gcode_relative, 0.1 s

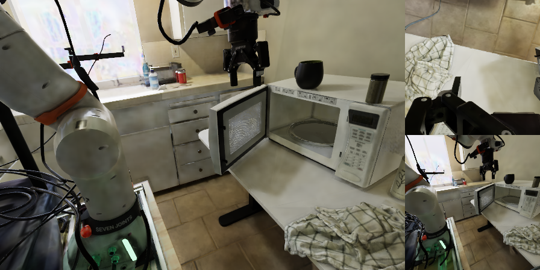R 398 5 413, -4 -12 -99, -14 98 -12, 83. Camera 63 -472 544, 34 84 -42, 90 -42 -9

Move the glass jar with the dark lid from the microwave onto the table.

G91 G1 X6.9 Y-2.5 Z0.4 A0.2 B-0.7 C-0.3 S83.5
